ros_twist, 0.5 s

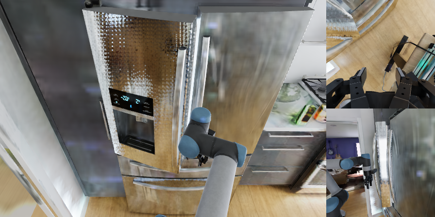R 332 -2 293, 2 -1 -100, -61 -80 0, 54. Camera -268 146 1106, 77 0 -64, 0 -100 0

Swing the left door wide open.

twist: {linear: {x: 0.033, y: 0.047, z: -0.105}, angular: {x: -0.19, y: -0.55, z: 0.99}}
gripper: {position: 0.045}
